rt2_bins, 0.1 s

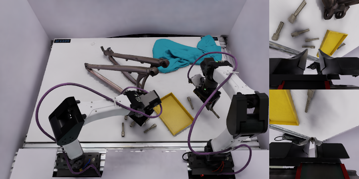R 231 -321 96, -8 -5 -100, 58 -81 0, 17. L 184 -12 78, 33 -5 -94, 70 -66 28, 43. Camera -176 24 953, 51 1 -86, 0 -100 -2

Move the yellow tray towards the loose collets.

0 128 128 128 128 128 128 255 134 138 129 121 128 128 126
